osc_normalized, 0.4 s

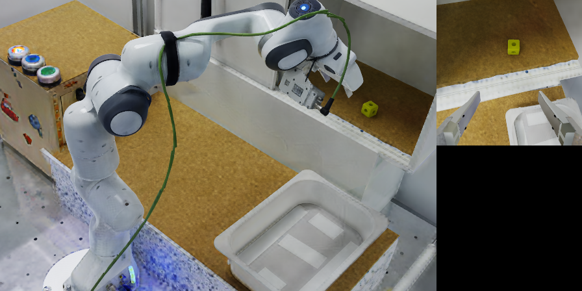R 566 -300 391, 53 -11 -84, -21 -98 0, 79. Camera -635 -896 1279, 58 48 -65, 67 -74 5

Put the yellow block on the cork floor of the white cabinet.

[0.000, -0.003, 0.000, 0.000, 0.000, 0.000, -0.99]
